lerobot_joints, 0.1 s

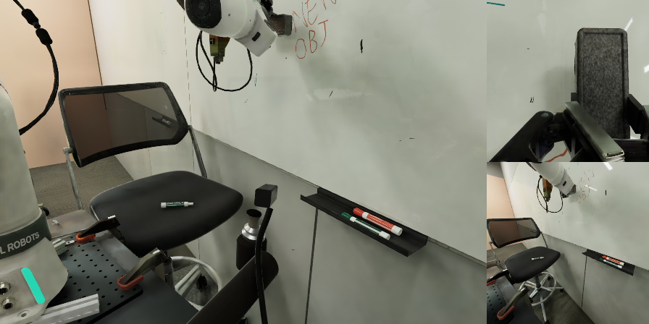R joints -7 -12 -1 -130 132 142 -49, 664 -17 473, 94 33 -1, 1 0 100, 50. Camera -7 -585 395, 66 67 -35, 71 -70 0
{"j1.pos": -6.8, "j2.pos": -12.2, "j3.pos": -0.9, "j4.pos": -130.1, "j5.pos": 132.1, "j6.pos": 142.1, "j7.pos": -49.4, "grip.pos": 56}

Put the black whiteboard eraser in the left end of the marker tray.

{"j1.pos": -7.2, "j2.pos": -10.4, "j3.pos": -0.3, "j4.pos": -127.4, "j5.pos": 135.9, "j6.pos": 145.3, "j7.pos": -52.5, "grip.pos": 10}
